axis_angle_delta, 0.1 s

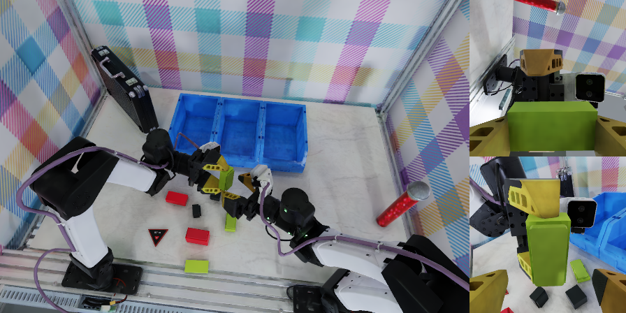R 223 -20 183, 51 85 -11, 82 -52 -25, 72. L 241 8 194, -26 -97 1, 26 -6 96, 63. Camera -128 -44 833, 57 4 -82, 10 -99 2

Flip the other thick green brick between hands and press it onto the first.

right position: 1.0 1.3 1.2; rotation: 0.80 -0.60 -0.06 1.9; gripper: 7.1
left rotation: 0.27 0.96 0.00 0.1; gripper: 5.6
